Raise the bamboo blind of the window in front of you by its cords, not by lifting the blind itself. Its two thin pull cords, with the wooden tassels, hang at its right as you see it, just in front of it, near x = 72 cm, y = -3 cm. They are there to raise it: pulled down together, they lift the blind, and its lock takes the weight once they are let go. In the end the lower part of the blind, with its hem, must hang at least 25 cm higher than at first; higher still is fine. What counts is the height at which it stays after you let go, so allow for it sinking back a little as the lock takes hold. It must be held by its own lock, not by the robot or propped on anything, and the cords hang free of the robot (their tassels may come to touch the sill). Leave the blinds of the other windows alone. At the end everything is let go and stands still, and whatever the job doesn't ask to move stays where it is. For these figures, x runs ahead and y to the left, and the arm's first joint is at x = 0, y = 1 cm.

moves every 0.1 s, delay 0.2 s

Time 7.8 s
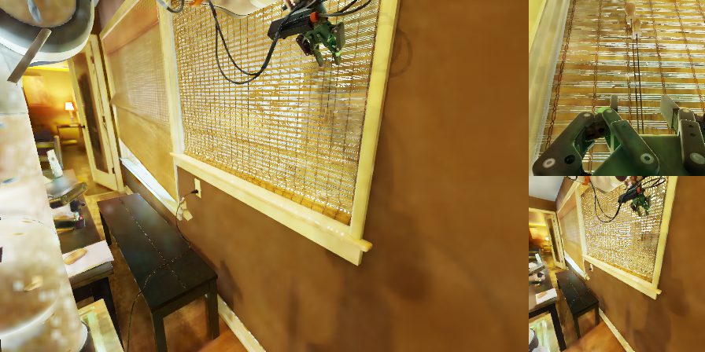C518 R547477438554571545435501576049e427477337

R505497504500499500490
R505497504500500500492
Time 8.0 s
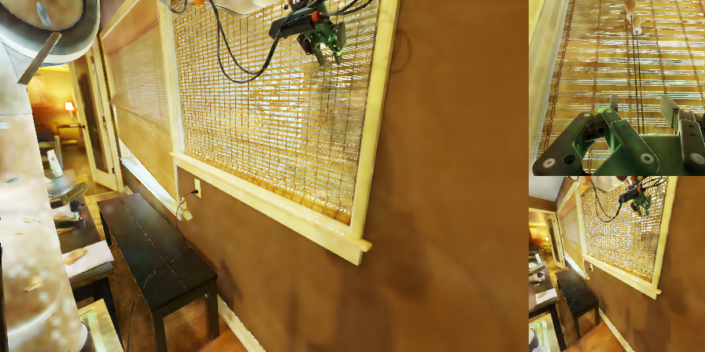C518 R547477439554571545435501576048e428478338

R504498503500500500460
R503498502500500500460
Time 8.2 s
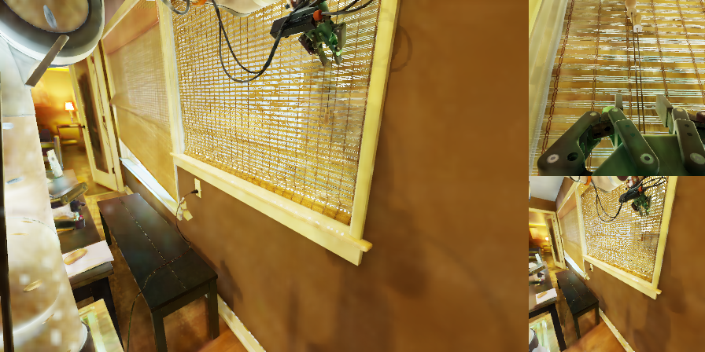C518 R548476439554571545435501576039e429478339

R502498501500500500460
R502499501500500500466
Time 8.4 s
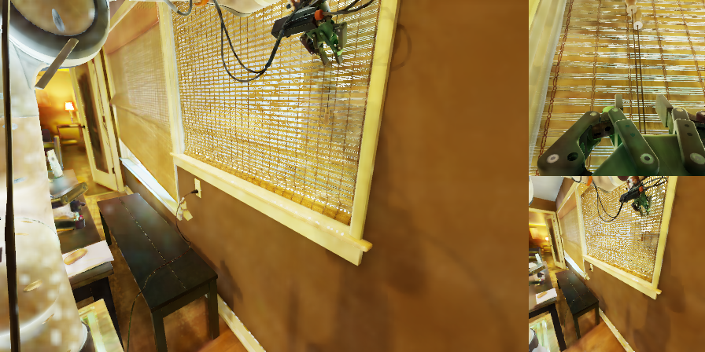C518 R549476440554571545435501576034e430478340

R501500500500500500474
R500500500500500500483
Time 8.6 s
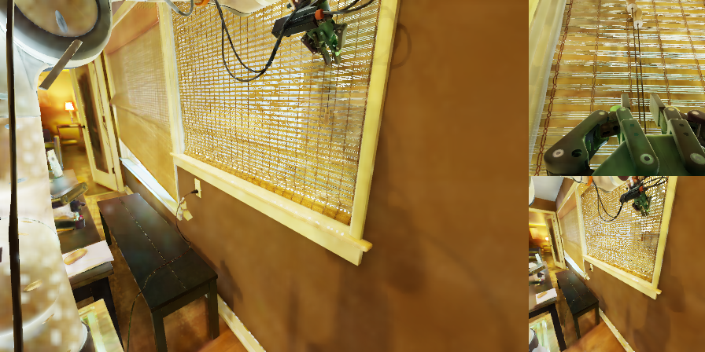C518 R549476440554571545435501576017e430479340

R500500500500500500492
R500500500500500500494
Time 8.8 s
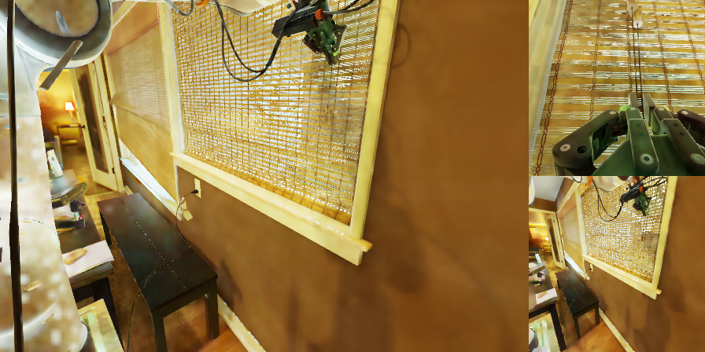C518 R549476440554571545435501576005e430479340

R500500500500500500494
R498515498500500501494
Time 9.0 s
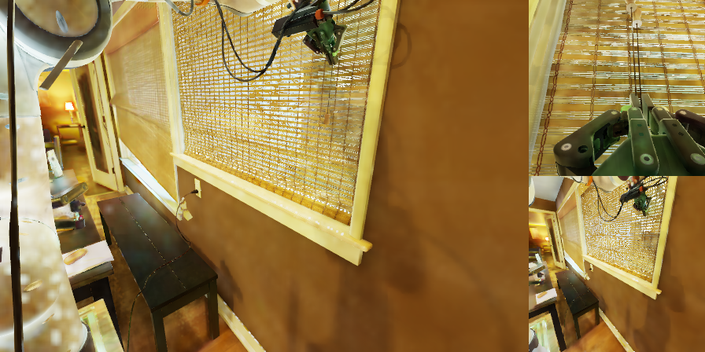C518 R549476440554571545435501576005e430479340

R496530496
R496527497
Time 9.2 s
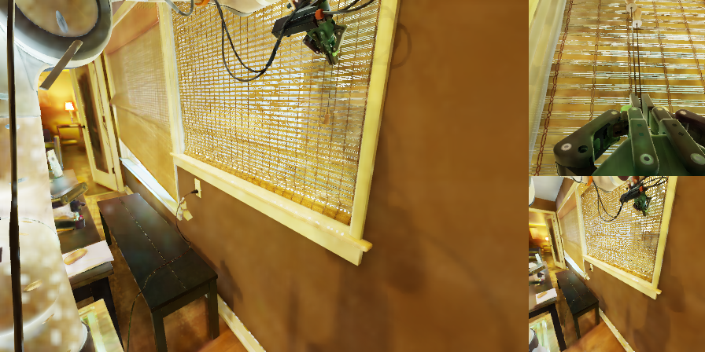C518 R549476440554571545435501576005e429478339

R496528498
R496530498499500501494
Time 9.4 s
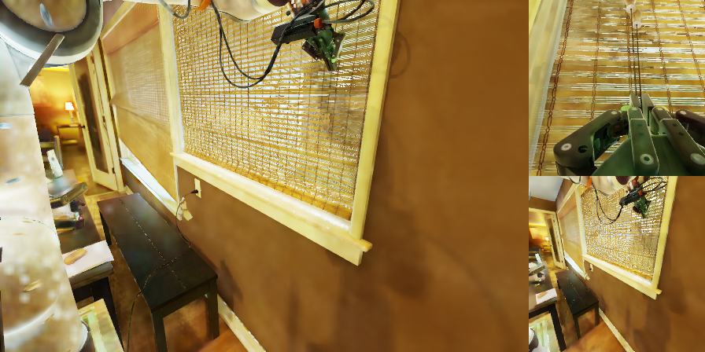C518 R548483439554571546435500576005e428477337

R495542497
R497531498499500501494
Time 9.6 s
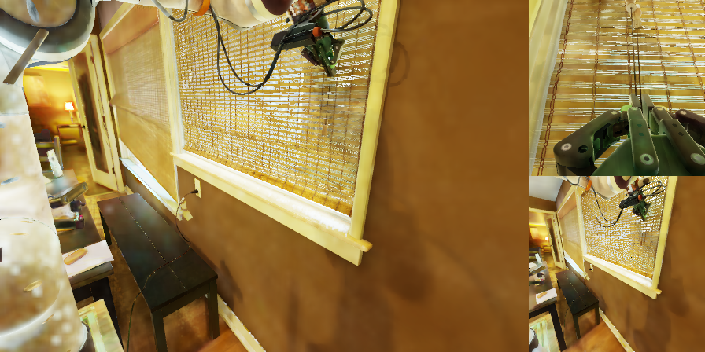C518 R548487439553571545435500576005e426477336

R497528499
R497532499498500502494
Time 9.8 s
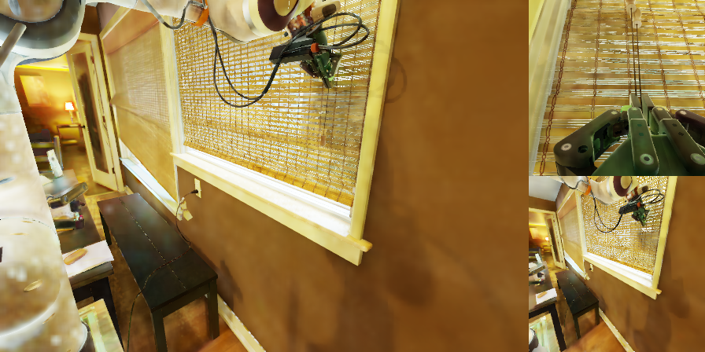C518 R547494438553572545435500576005e425476335

R497542500
R498531500
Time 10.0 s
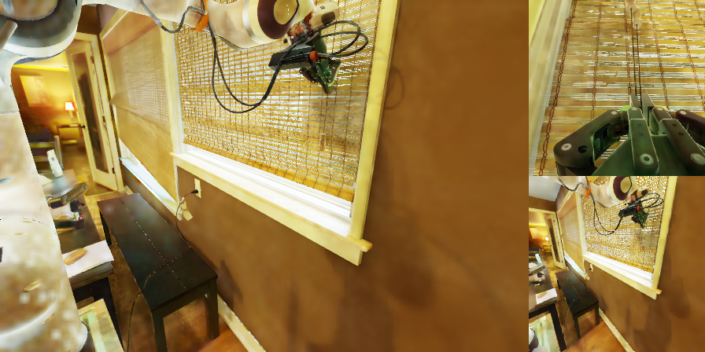C518 R547499438553572545435500576005e424476334

R498527500
R497532499499500501494
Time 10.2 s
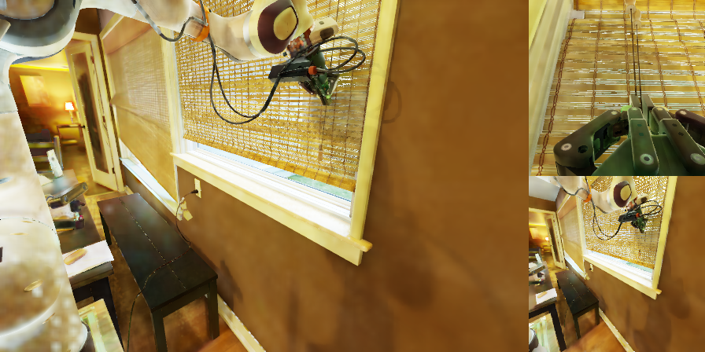C518 R547507439552573544435500576005e424476334

R498541500
R499531500
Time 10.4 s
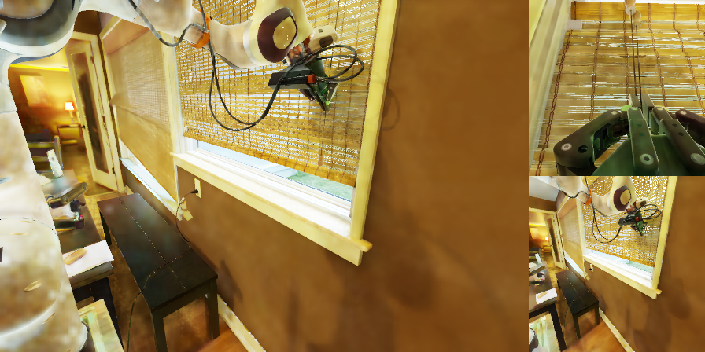C518 R547511438552573544435500576005e424476334

R499528500499500501494
R498532500
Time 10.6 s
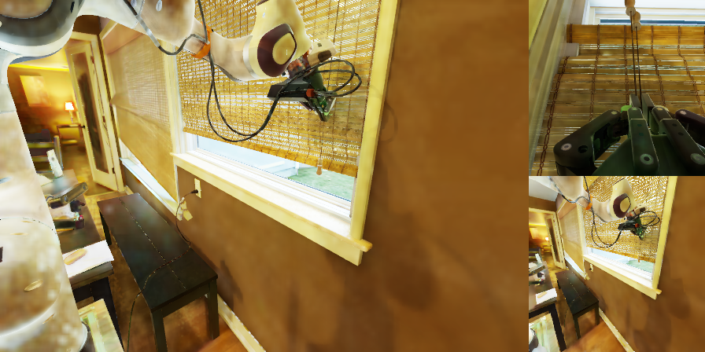C518 R547518439552573544435500576005e424476334

R499542500499500502494
R500531501
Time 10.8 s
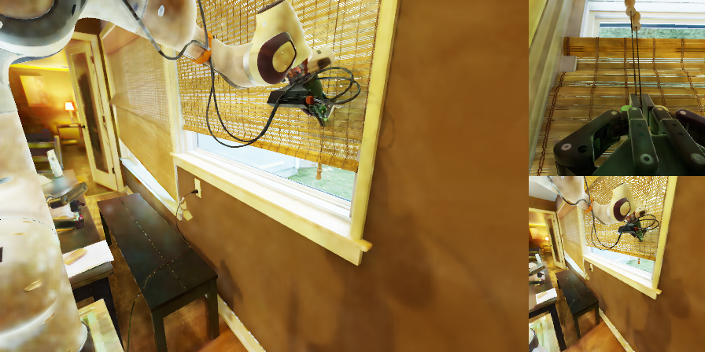C518 R546523438551574543435500576005e424476334

R500528501
R499530501499499501494
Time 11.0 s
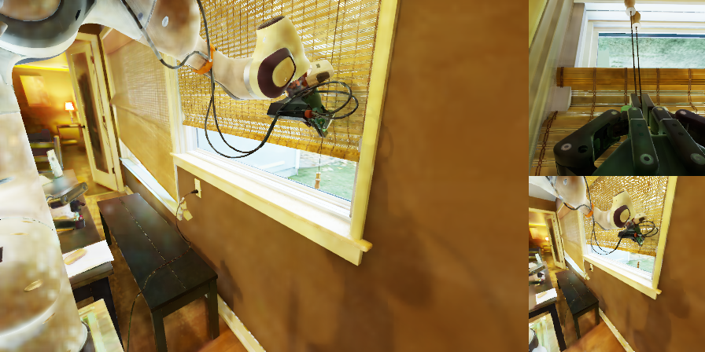C518 R546531439551575543435500576005e425476335

R500537502
R501532502
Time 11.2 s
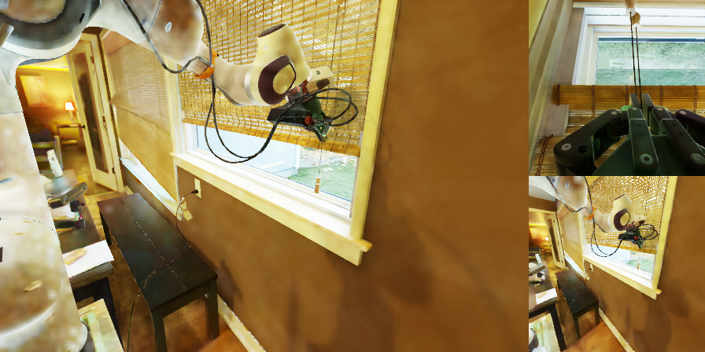C518 R546535439550575543435500576005e426477336

R500522501499500501494
R498518500
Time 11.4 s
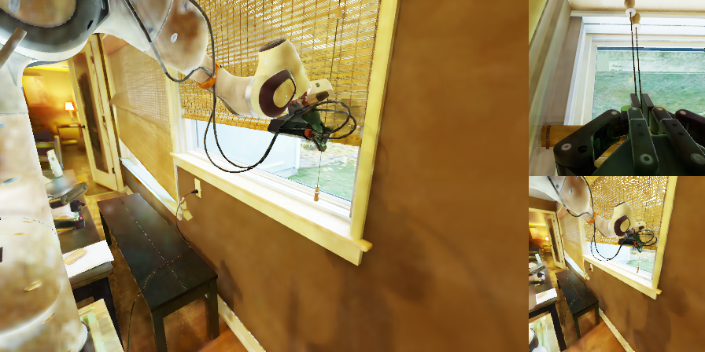C518 R547542439550575543435500576005e427477337

R499517501
R500516501
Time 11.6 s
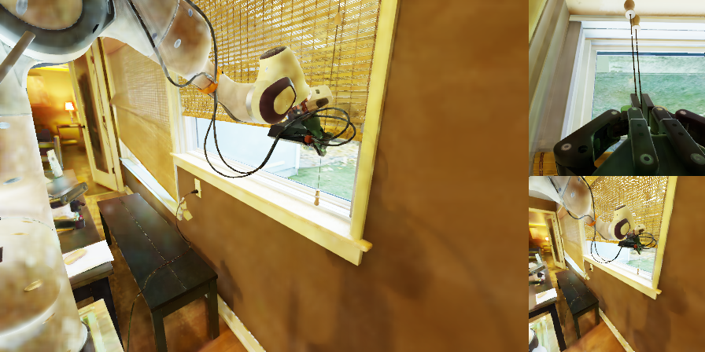C518 R547544439549576542435500576005e428478338

R500514500
R500511500
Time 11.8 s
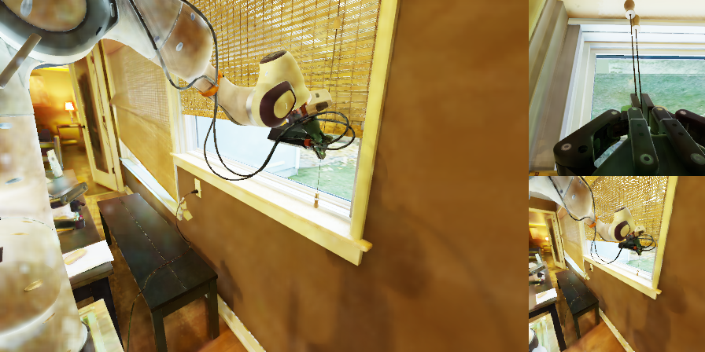C518 R547547440549576542435500576005e428478338

R499511500
R499512500
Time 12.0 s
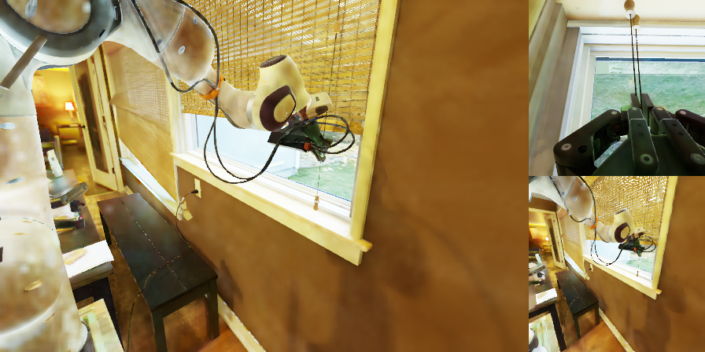C518 R547548440550576542435500576005e429478339

R499512500
R499509500
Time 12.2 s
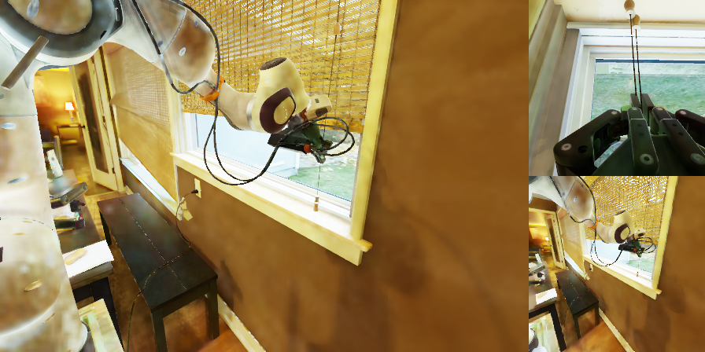C518 R547550440550576542435500576005e429478339

R500506500
R500503500
